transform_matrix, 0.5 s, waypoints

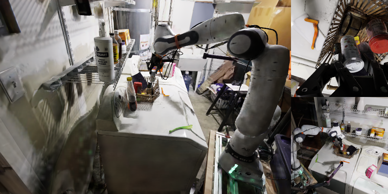R 627 -288 223, 17 -16 -97, 70 72 0, 41. Camera 265 658 630, 34 -78 -53, -90 -43 6
matrix: -0.696 0.699 0.167 0.627 0.680 0.715 -0.161 -0.288 -0.232 0.001 -0.973 0.223; gripper: 0.041

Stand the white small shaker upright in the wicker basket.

matrix: -0.614 0.772 0.162 0.667 0.745 0.635 -0.204 -0.323 -0.260 -0.005 -0.966 0.164; gripper: 0.001
